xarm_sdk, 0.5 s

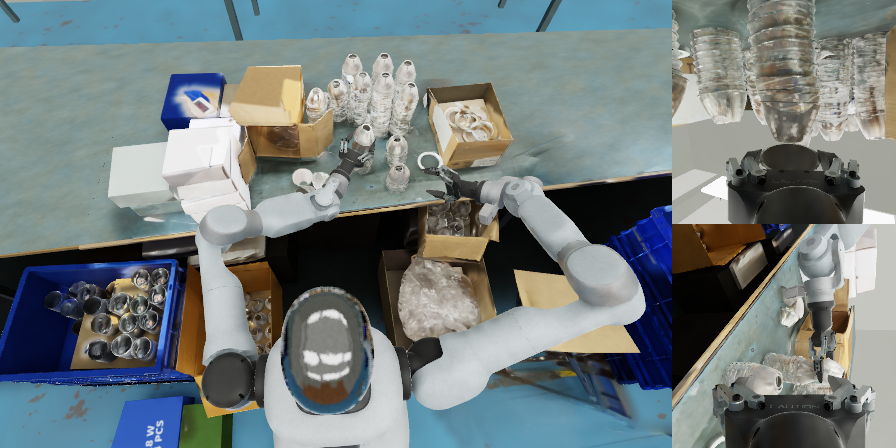R 559 -298 192, 52 74 -43, 26 34 90, 93. L 760 -132 177, 86 -50 6, 49 86 11, 74. Camera -48 -19 1166, 44 0 -90, -4 -100 -2
right.set_servo_cartesian([559.2, -298.3, 191.5, 115.2, -0.7, 144.6])
right.set_gripper_position(781)
left.set_servo_cartesian([759.6, -132.2, 176.8, 62.1, 83.1, 32.1])
left.set_gripper_position(626)

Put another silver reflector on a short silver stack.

right.set_servo_cartesian([559.1, -298.0, 191.6, 115.2, -0.7, 144.5])
right.set_gripper_position(787)
left.set_servo_cartesian([763.7, -135.3, 178.7, 46.7, 82.3, 16.9])
left.set_gripper_position(483)
